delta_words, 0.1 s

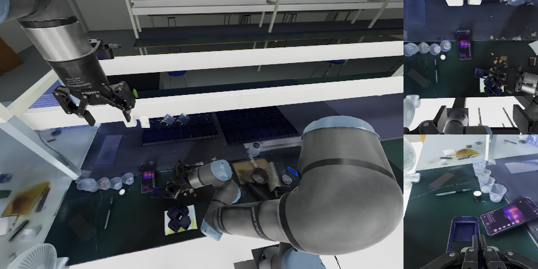R -168 667 279, -81 59 3, 6 3 100, 6. L -239 268 289, 0 100 -1, 99 0 15, 88. Camera 786, 0 74 67, 100 0 0

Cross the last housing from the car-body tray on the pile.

R right 55 up 13 near 67 tipaway 1 ccw 10 tipleft 3 close 6 L right 0 tipaway 0 open 1
